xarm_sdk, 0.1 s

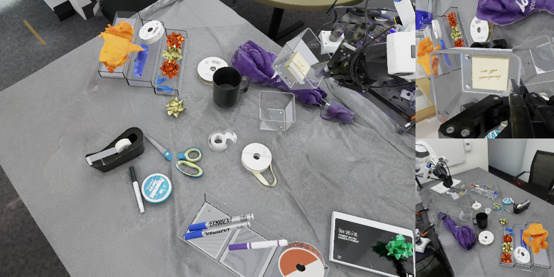R 417 -101 248, 17 -67 -72, -21 69 -69, 3. Camera 902 52 777, -31 -34 -89, -74 67 0
arm.set_servo_cartesian([416.8, -101.2, 248.5, -136.2, -1.6, -164.4])
arm.set_gripper_position(28)

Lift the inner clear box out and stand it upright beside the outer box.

arm.set_servo_cartesian([432.4, -95.2, 276.2, -122.0, -0.3, -170.8])
arm.set_gripper_position(3)
